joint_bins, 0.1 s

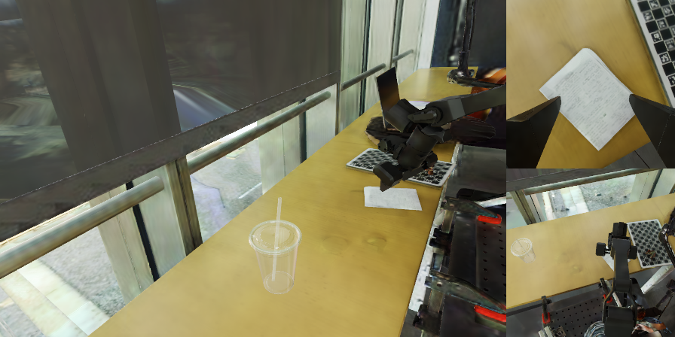R joints -23 133 108 -40 2 0, 500 -225 53, 37 -21 -91, -41 -91 4, 85. Camera 353 596 473, 56 -72 -41, -81 -58 -9

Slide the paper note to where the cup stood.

128 131 127 132 128 128 255
